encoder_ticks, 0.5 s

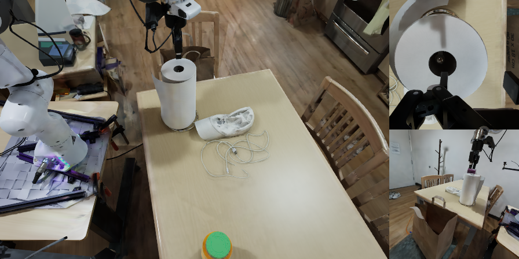R joints 4 -3 23 -111 2 108 20, 481 251 340, -1 0 -100, -13 99 0, 69. Camera 551 -534 938, -1 57 -82, 100 0 -1
2094,2011,2306,781,2071,3279,2271,69

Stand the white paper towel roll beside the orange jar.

2095,2018,2313,714,2068,3357,2281,69
